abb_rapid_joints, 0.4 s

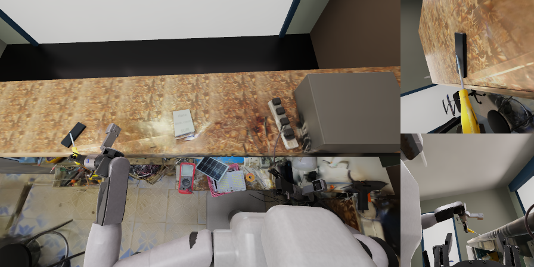R joints -27 41 -25 -110 68 -34 68, 206 -50 330, 19 76 63, 97 -7 -22, 70. L joints 89 72 -97 -109 46 68 -80, 268 730 415, 13 85 -51, -26 -47 -84, 28. Camera 133 197 1074, 35 6 -94, 2 -100 -6
T_ROB_R: MoveAbsJ [-26.6,41.1,-25.4,-110.3,68.3,-34.2,67.7], vmax, fine, tool0;
T_ROB_R: g_MoveTo 69.8;
T_ROB_L: MoveAbsJ [89.2,71.9,-97.0,-108.9,45.6,68.2,-79.6], vmax, fine, tool0;
T_ROB_L: g_MoveTo 27.9;

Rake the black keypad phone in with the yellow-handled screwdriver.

T_ROB_R: g_MoveTo 70.0;
T_ROB_L: MoveAbsJ [89.0,72.0,-96.8,-108.5,48.4,68.0,-76.2], vmax, fine, tool0;
T_ROB_L: g_MoveTo 0.0;
